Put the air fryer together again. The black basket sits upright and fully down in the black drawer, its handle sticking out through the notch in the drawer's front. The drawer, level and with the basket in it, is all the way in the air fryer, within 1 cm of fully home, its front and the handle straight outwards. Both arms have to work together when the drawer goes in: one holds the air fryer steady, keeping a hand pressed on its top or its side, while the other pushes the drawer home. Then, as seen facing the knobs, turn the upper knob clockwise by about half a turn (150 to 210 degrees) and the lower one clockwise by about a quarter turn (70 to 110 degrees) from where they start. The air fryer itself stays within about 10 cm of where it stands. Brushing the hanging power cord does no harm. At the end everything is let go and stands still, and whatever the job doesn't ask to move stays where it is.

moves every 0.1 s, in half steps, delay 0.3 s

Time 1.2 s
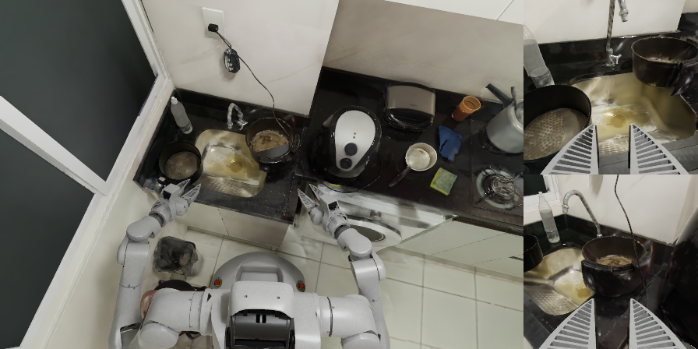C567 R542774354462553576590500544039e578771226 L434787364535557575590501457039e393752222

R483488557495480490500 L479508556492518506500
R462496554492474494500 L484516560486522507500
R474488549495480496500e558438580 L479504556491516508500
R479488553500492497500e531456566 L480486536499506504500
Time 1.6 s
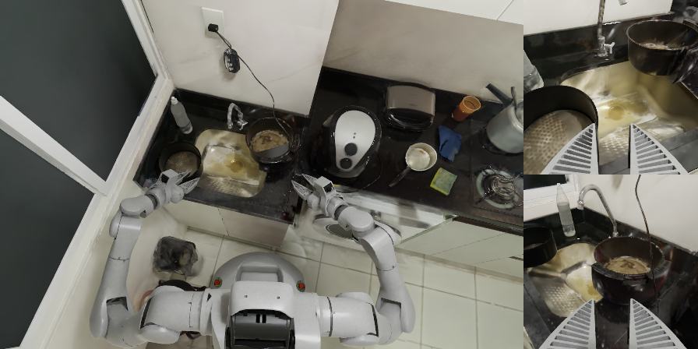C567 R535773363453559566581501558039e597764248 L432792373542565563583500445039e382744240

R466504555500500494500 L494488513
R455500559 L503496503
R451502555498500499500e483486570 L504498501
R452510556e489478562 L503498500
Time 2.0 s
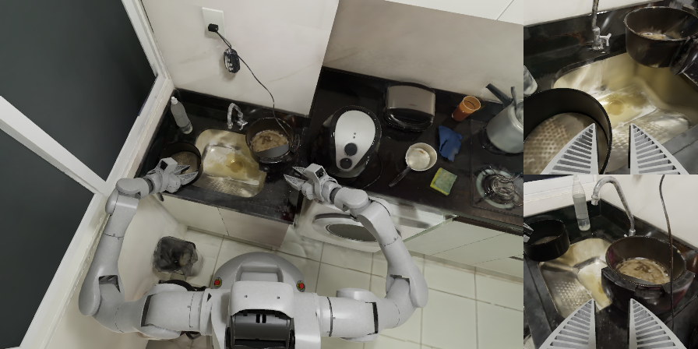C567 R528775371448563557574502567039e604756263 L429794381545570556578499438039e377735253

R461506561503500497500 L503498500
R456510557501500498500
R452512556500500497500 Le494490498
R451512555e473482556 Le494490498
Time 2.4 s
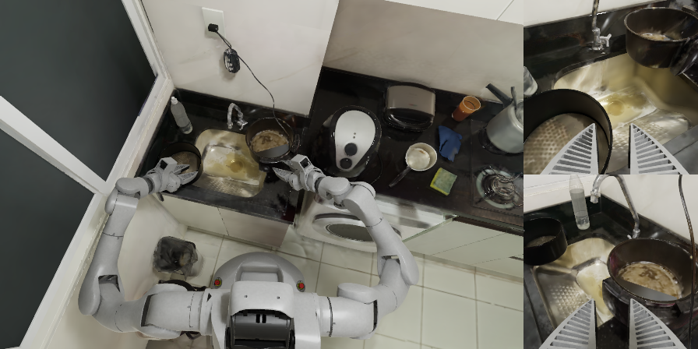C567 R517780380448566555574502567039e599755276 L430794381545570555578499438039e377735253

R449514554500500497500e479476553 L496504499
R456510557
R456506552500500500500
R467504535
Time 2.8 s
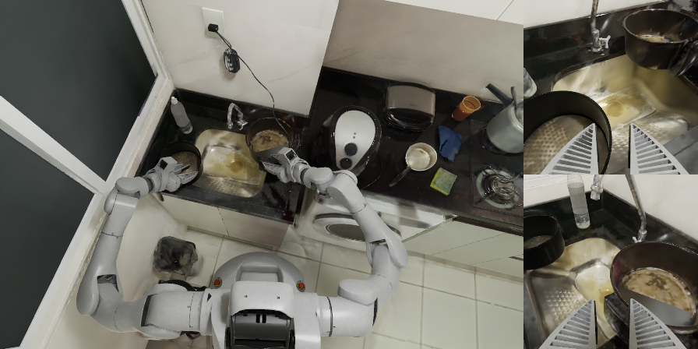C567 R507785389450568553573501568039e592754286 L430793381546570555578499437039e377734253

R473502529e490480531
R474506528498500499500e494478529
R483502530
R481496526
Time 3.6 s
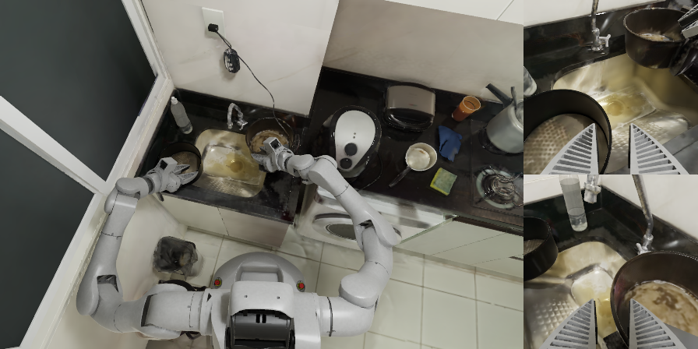C567 R496790401451569552574501568039e585749297 L430794381545570555578499438039e377734253

R497498513
R492502509
R492502509498500499500
R492500509e500486513
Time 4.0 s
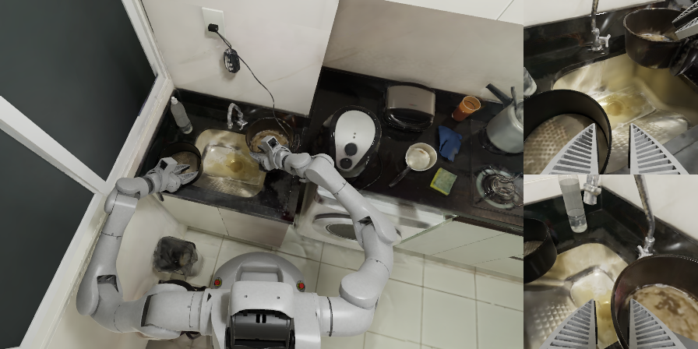C567 R494791403450569552573501568039e584747299 L430794381545570555578499437039e377734253

R496500505e504488508
R502492507
R503494505
R502496504
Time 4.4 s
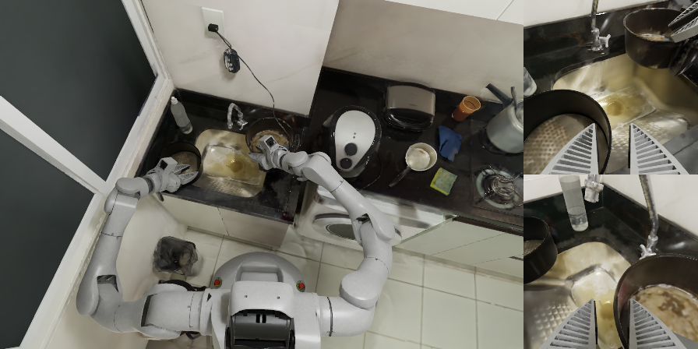C567 R492792404451570551573502568039e583746300 L430794381545570555578499437039e377734253

R502496504
hold
hold
hold
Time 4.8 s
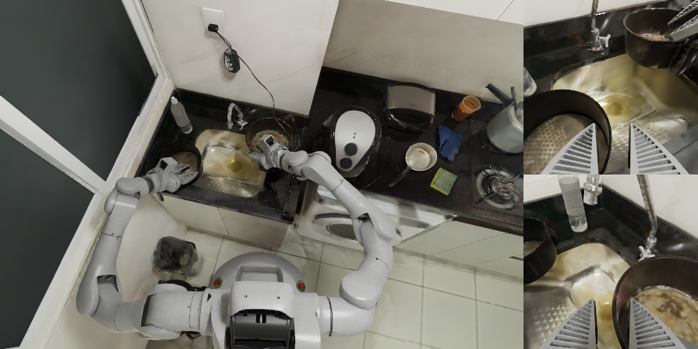C567 R492792404451570552573501568039e583746301 L430794381545570555578499437039e377734253

hold
R495520506 L504520508
R491538513501502498500 L507542516
R492532506 L500530516
R490530502 L500522516
R492534504500502500500 L500528516
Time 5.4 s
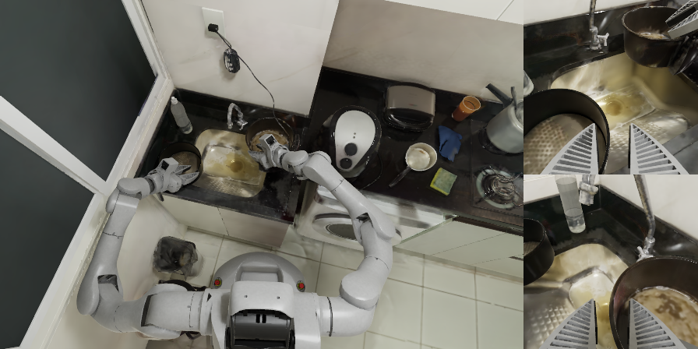C567 R492793406451570553574501567039e583746301 L431797381546570555578499437039e377735254

R492534501 L501526514503500500500
R493530499 L500522513
R493528499 L499522507
R494526498 L498520506
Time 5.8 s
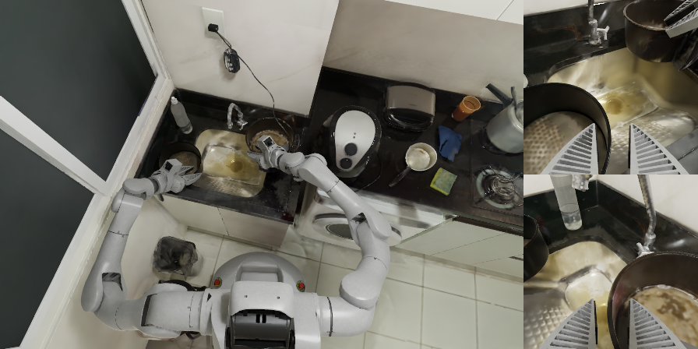C567 R491798408452569554575501566039e581748300 L432803384546570555578499437039e378737255

R495518496 L498510506
R495516496 L496508505
R495516496 L496510505
R495518496 L498514506
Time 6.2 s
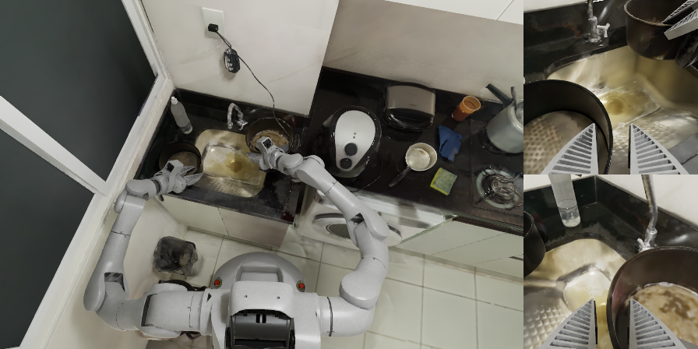C567 R490802409452569554575501566039e580749300 L433806385546569556577499437039e379738256

R495518496 L498512506
R495518496 L498510506
R495516496 L497510503
R497514495500498500461 L497506503500498500461
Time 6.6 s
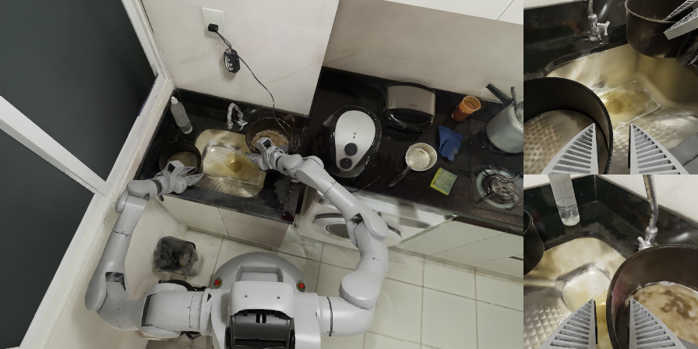C567 R490804409452569554575501566039e580749300 L433808385546569556577499437039e380739256

R495510493500498500461 L496504502499498502461
R500510494498500499481 L496504502499500502481
R500510494498500499493 L497504500499500502491
R500510494498500499493 L496504499500500500491
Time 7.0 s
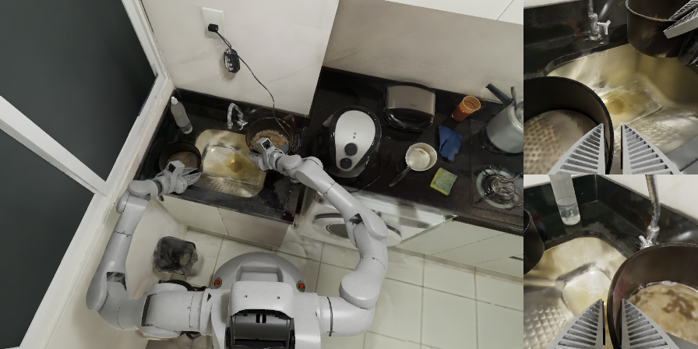C567 R489805409452569554575501566014e580749299 L433809386546569556578499437014e380739256

R500508494498500499493 L497504497500500500491
R500508494 L498504499
R500508494
R501508493
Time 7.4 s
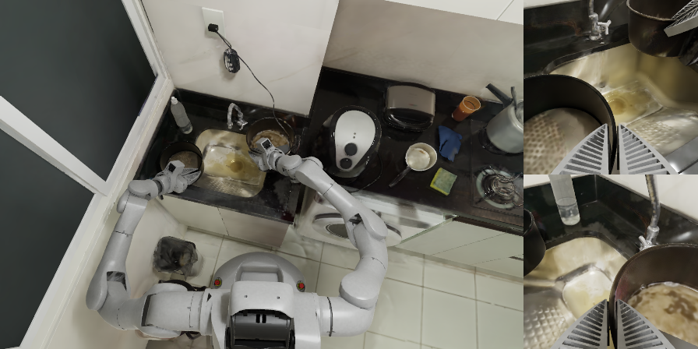C567 R489805409452569554575501566008e579750299 L433809386546569556578500437010e380739257

R501508493
R500508494
R500508494
R501508493
R501508493
R496508507498512499493 L498480499503500503491
R490508521498526499493 L498456499508500506491
R482508524497532500493 L500444500509500508491
R478508523496532502493 L504444498509500508492
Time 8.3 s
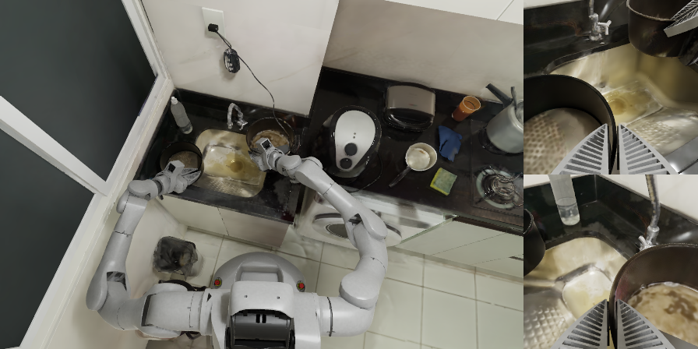C567 R490805410453569555576500565008e578750299 L433809386546569556578500437009e380739256

R478508523496532502493 L509444502514492502492
R479508524499532502493 L512446502518484497492
R481508526499532502493 L521454497519478490492
R482508524497530503493 L524456497519476487492
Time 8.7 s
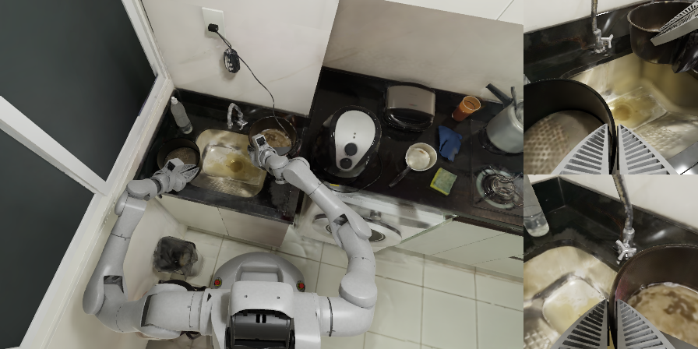C567 R489805417468569564589500545008e565754299 L432798387542567562578508439009e379739253

R487506512499518502493e437498494 L520474496512484492492
R491506511497516500493e443496493 L515476497511488493492
R492508512497518500493 L510470501512486495492
R492506512499516502493 L509468502512486495492
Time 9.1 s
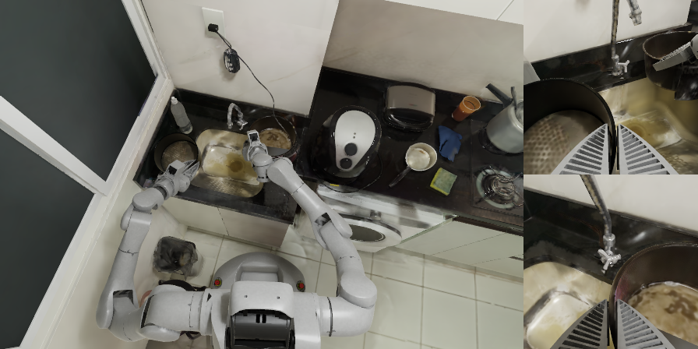C567 R487805424482569570597500525008e550754299 L435788387535556575587511452009e385748243

R495504512499512502493 L507474501510490495492
R499504507498508499493 L504486501505494497492
R501504508498508499493e464490496 L502494501
R502504510498510499493e461488496 L500496503
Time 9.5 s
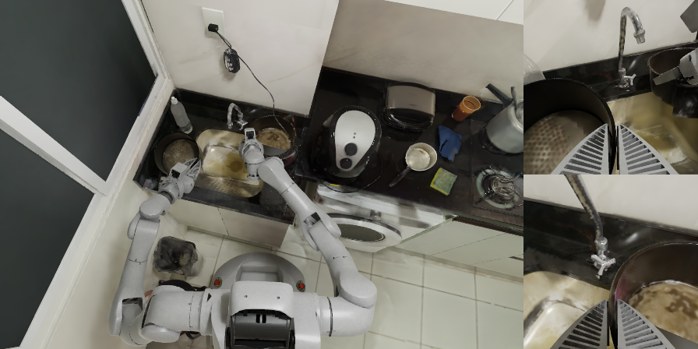C567 R486805427489569571599501514008e541752299 L437783387530549582591511460009e390754239

R493506502499510502493 L499496502
R492506504499508502493 L499496502
R496504507499508502493 L499496502
R501504508497510500493
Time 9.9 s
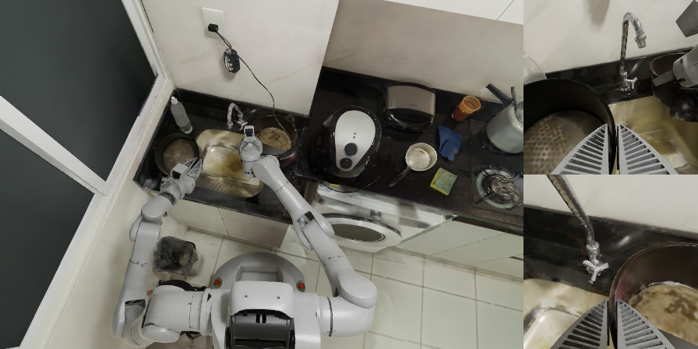C567 R487805429495569572600500507008e535750299 L438782387529548583592510462009e392756238

R502504507497510500493
R502504501498504499528
R501504498500500500528
R501502498500500500521
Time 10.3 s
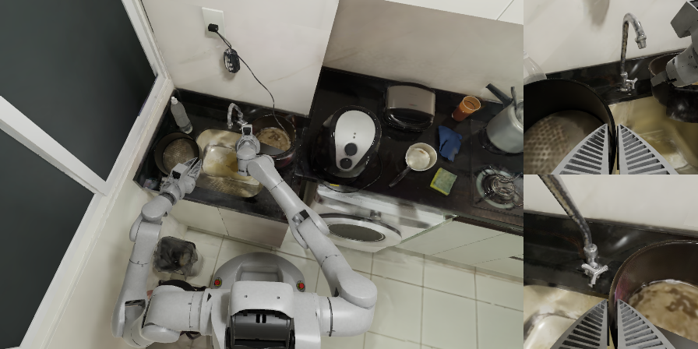C567 R486806431499569572600501501008e531747300 L437782387529547583592511462009e392756238

hold
hold
hold
hold
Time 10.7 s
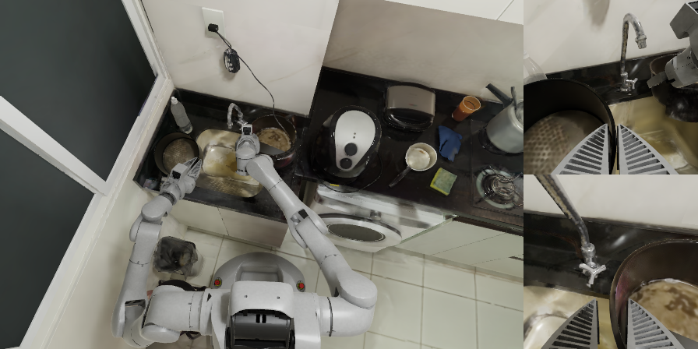C567 R487806431500570572600501500034e530747300 L437782387529547583592511462009e392756238

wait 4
R501472493
R502442486
R500430482
R500458487
R518470479503498500500e501526474
R538470464507496501500e502548452
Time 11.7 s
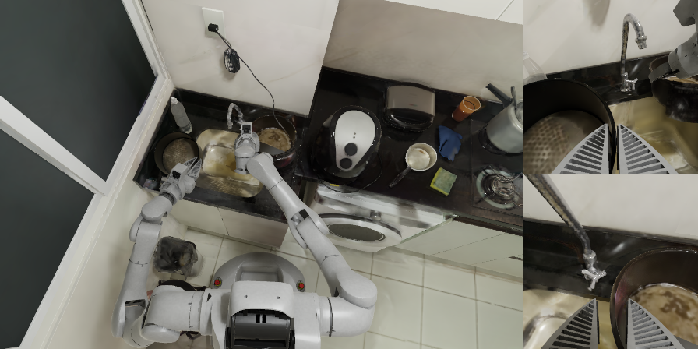C567 R487798429500569572600500499034e530747299 L437782387529547583592511462009e392756238

R543472452507494501500
R544484448506494502500 L528498498
R559488453510496501500 L556494495503498500492
R563492454510494501500 L575494492
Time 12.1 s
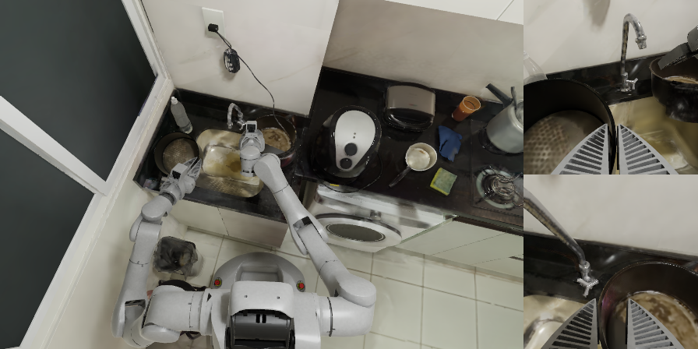C567 R492789425499566575600500501034e532752294 L437782387529547583592511462009e393756238

R543500468506496500500e509532455 L544496495
R541498470506496500500e500526453 L542494497501498498492
R536492454506494502500 L556496495503496500492
R556488453507494501500 L575494492
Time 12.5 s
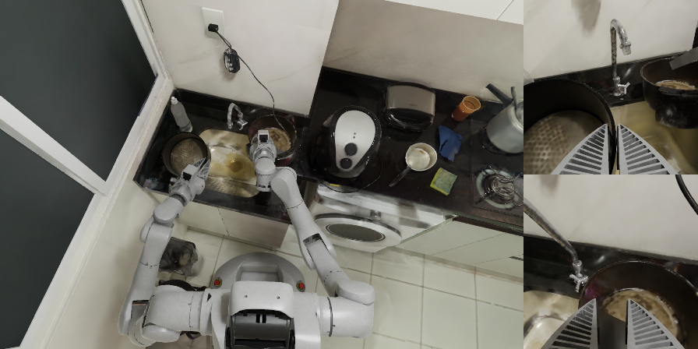C567 R503785417496561579600501504034e539763285 L447781386528546584592511463009e396760240

R540496468506496500500 L545494496e511508515
R540500468506496500500 L544492498503498500492e511508515
R546494461509494502500e548528446 L559496495
R562494455510494501500e561530437 L573494491503500497492
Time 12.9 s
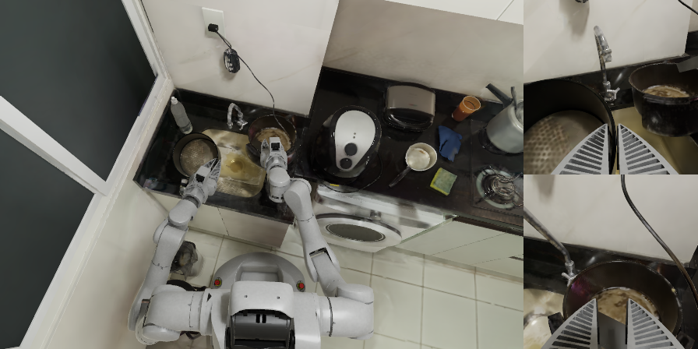C567 R512782410493557582600501508034e543769276 L458780385527545586593512465009e401764242

R541502467506496500500 L542492497
R543504468506496500500 L545494496501498498492
R551498462507494501500 L558494497503496500492
R560502454507492501500 L573492494
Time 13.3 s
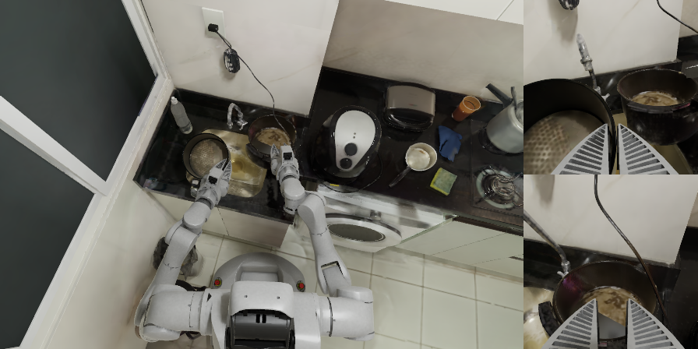C567 R520781403490552585599501511034e553773267 L469779384526543587593512466009e406767246

R536504467504494501500 L542494497e517508520
R537508466503492500500e583492452 L545494496503500500492e517506523
R546506461504490501500e598484437 L559496495504498501492
R564508455506490500500 L572494496
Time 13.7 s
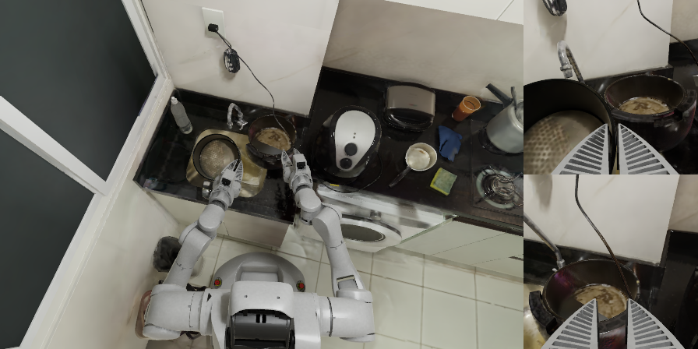C567 R530780396487548587599501515034e566775257 L480777383524541588594512468009e413770249

R535512464503492500500 L544494501
R533516465503492500500 L543496505501498498492
R546510461506490502500 L555500510
R559514453506490500500 L572496511503498500492
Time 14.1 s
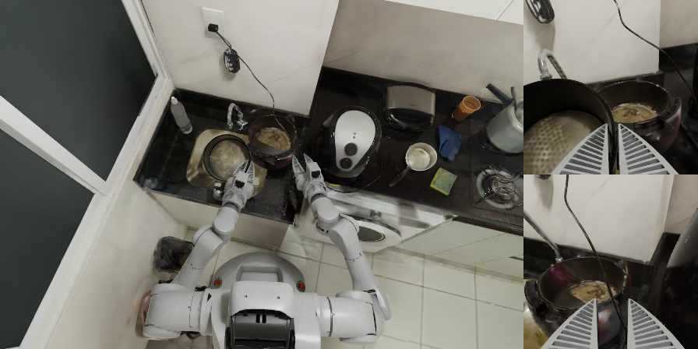C567 R540780389481545587598501520034e582772245 L491776382524539589594512470009e419773253

R534518463501492498500 L545494512
R531518463502492501500 L543496521497498500492e542500543
R549510460506492502500 L548498533492496501492e566498564
R558520450504490501500 L567496536489498501492
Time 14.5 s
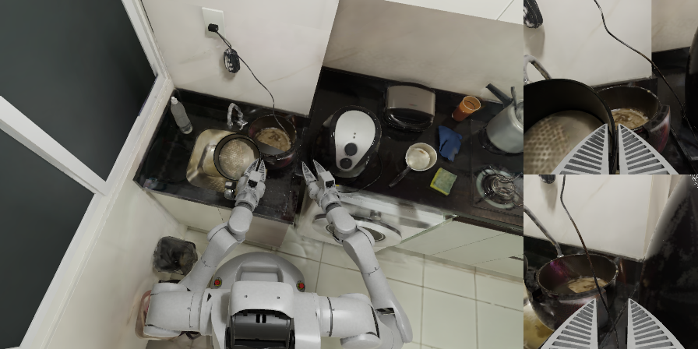C567 R549782383476541588597500526034e592766231 L501775383522538590595513472009e428774259

R534522463500494500500 L547494524492500501492
R511516483 L542496533489500501492
R501504496 L542504549485498503492
R500498500 L551498557486498501492
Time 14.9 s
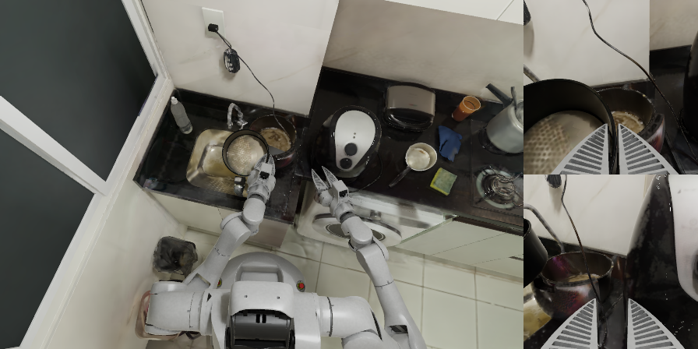C567 R559783376471538588595500532034e597760219 L510775389519542589596512474009e440774268

L553496558486498501492
L550496558485496503492
L545494562486498504492
L546492563487498502492
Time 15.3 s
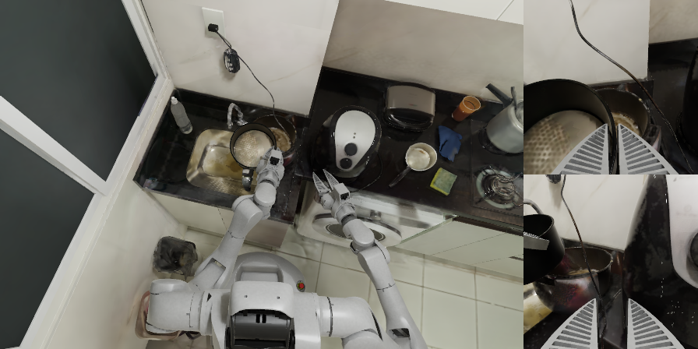C567 R559785374471539587595501532034e597759217 L517776399516550585596510475009e453769280

L548494561486498501492
L548494554486498501492
L534492534493500502492
L529488530496500502492
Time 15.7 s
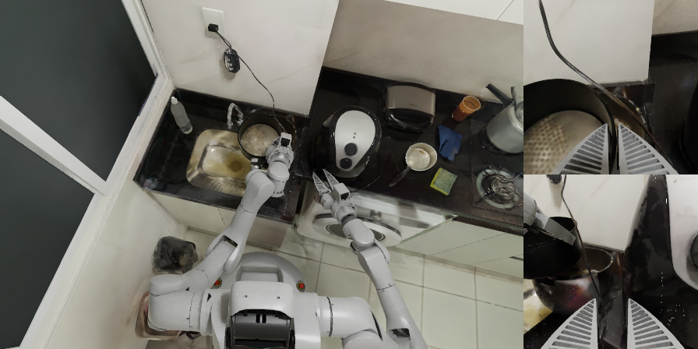C567 R559784374470539587595500532034e598759217 L525777412512559579597509478009e461758295

L522496529493500502492
L525494529494500500492
L523492522494500500492
L519494518
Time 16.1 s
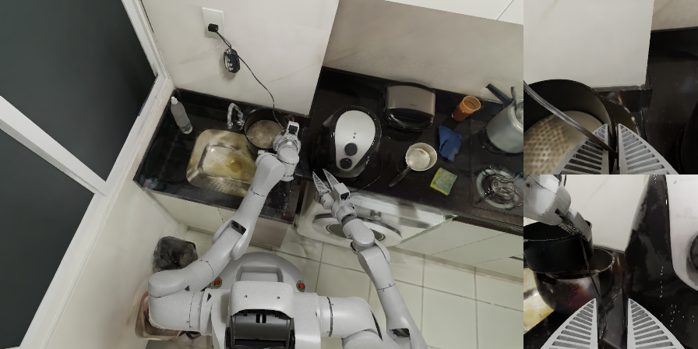C567 R559784374470538587595500532034e598759217 L530777420511565576597509479009e467747304

L517494514
L515498510497500500492e493472523
L515500507e491470523
L502496513
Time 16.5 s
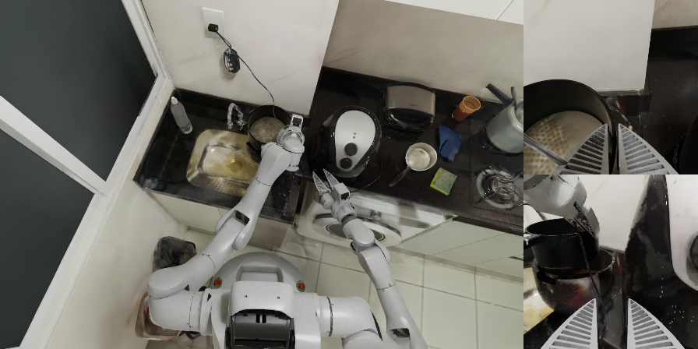C567 R559784374470538587595500532034e598759217 L533776424509567574598509480009e469740309

L502498510499500502492
L508500506
L509500505497502500492
L509500502e495482512
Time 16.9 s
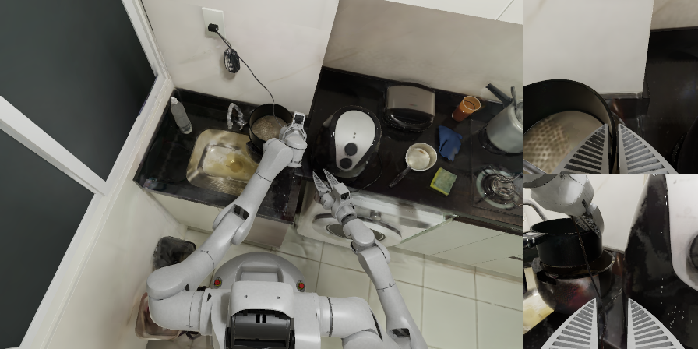C567 R559784374470538587595500532034e598759217 L535776426509568573598508480009e469736312

L508498499e495488509
hold
hold
hold
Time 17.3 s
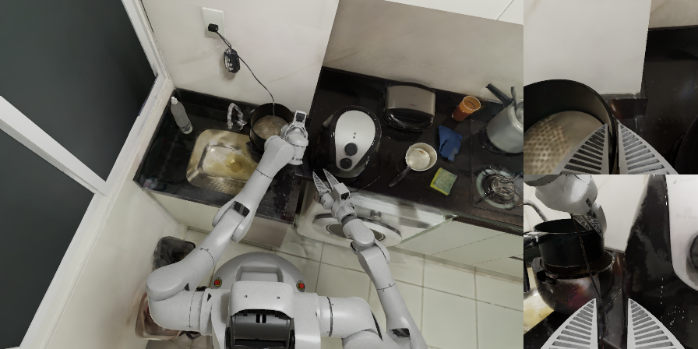C567 R559784374470538587595500532034e598759217 L536776427510569572598507480009e468733314

hold
hold
hold
hold
hold
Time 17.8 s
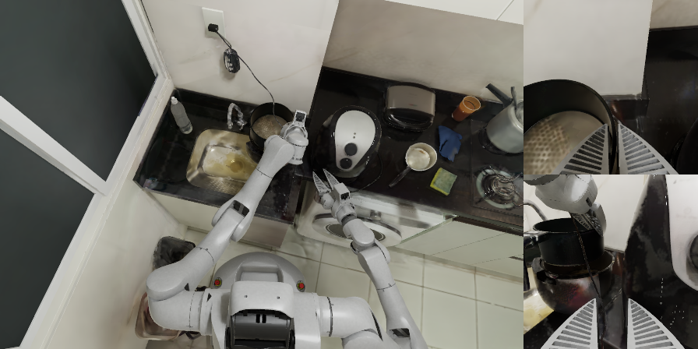C567 R559784374470538587595500532034e598759217 L536776427509569572598508480009e468732314

L502520510500492500492
L507538519502482501492
L507546516503488500492
L504542508
L497544503
L494530500
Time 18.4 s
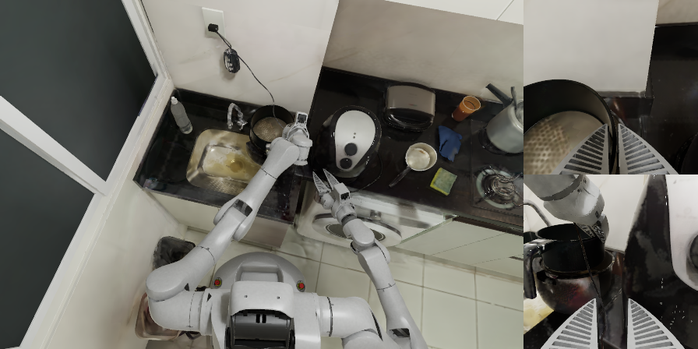C567 R559784374470538587595500532034e598759217 L537781429505569572599509486009e470730315

L497524500
L499524502
L497524500
L497520500
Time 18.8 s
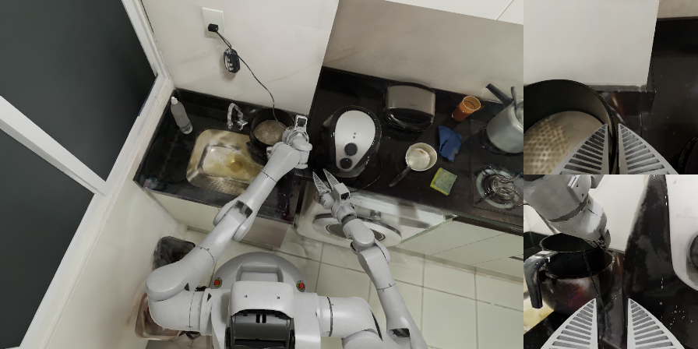C567 R559784374470538587595500532034e598759217 L537787430505569573599508486009e470730314

L499516502e492494506
L499514502e494492508
L488508508
L493506505
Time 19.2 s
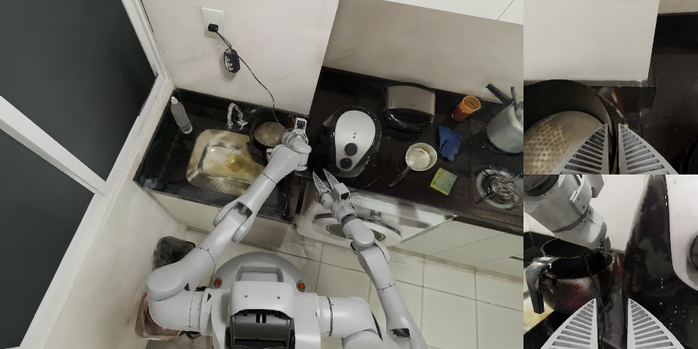C567 R559784374470538587595500532034e598759217 L538792429505569573599508486009e469731314

L499510502
L500510500
L500506500
Le499494504
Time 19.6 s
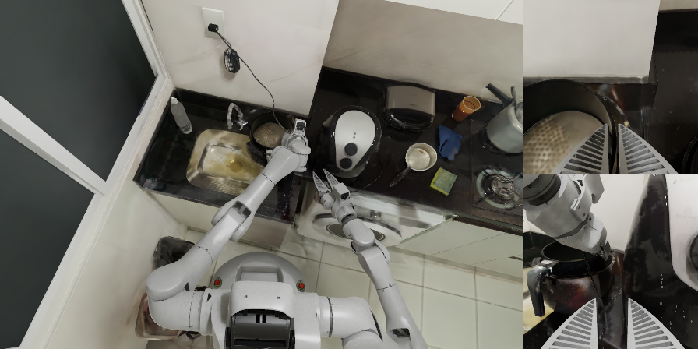C567 R559784374470538587595500532034e598759217 L537794430504568573599508486009e468731315

Le499494504
L492496506
L495496506
hold
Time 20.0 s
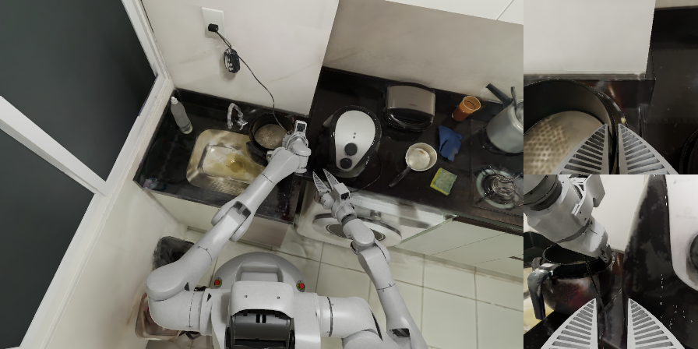C567 R559784374470538587595500532034e598759217 L538795429505569572599508486009e468731315

hold
hold
hold
hold
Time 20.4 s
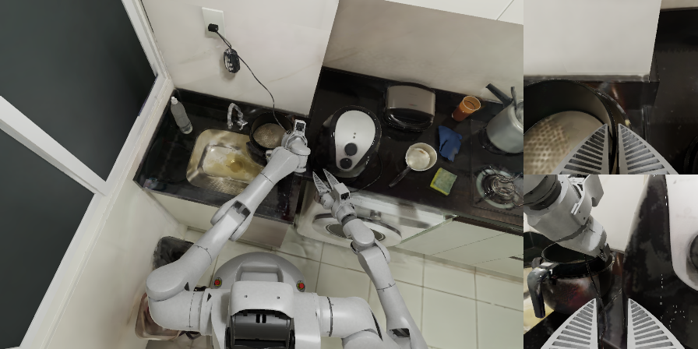C567 R559784374470538587595500532034e598759217 L537795430504568573599508487009e468730315

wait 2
L498506499
L498510499
L500512497
L500514497
L500514497
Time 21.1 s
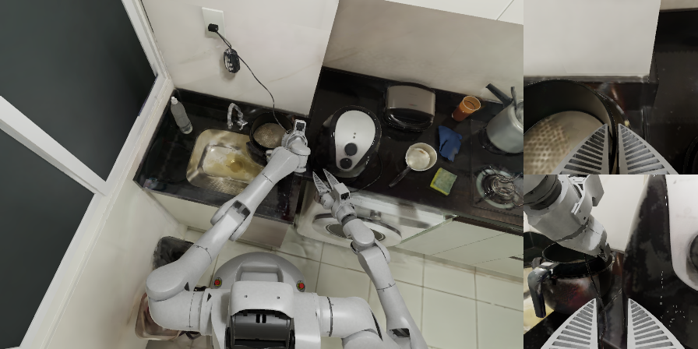C567 R559784374470538587595500532034e598759217 L537795430504568573599508487009e468730315

L500514497
L498514499
L498516499
L498514499
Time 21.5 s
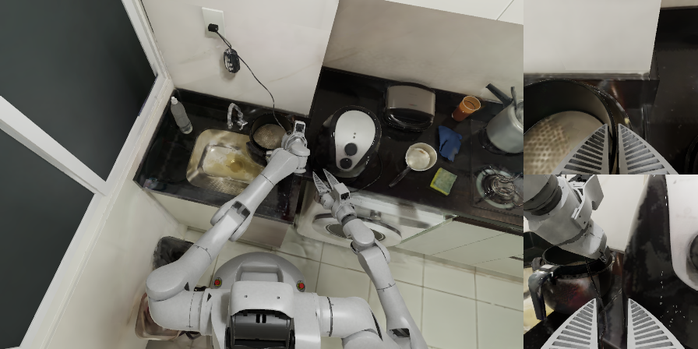C567 R559784374470538587595500532034e598759217 L537797430504568573599508487009e468731315

L501514498
L500514500
L501512498e495494506
L501510498e495494506
